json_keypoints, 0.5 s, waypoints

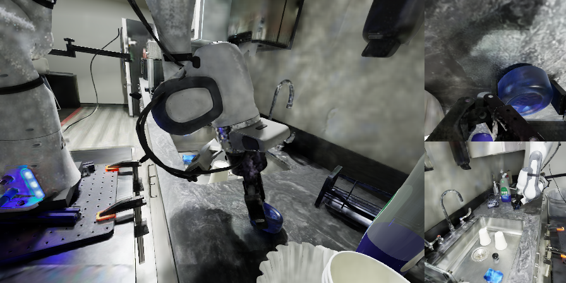R 448 -278 21, 30 -29 -91, 60 80 -6, 59. Camera 205 -476 299, 42 82 -39, 90 -41 11
{"arm": {"points": [412.4, -243.2, 129.7, 424.2, -309.7, 22.9, 471.7, -246.2, 18.1]}}

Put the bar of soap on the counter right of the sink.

{"arm": {"points": [425.8, -249.8, 119.7, 455.4, -300.2, 13.1, 478.6, -268.8, 11.9]}}
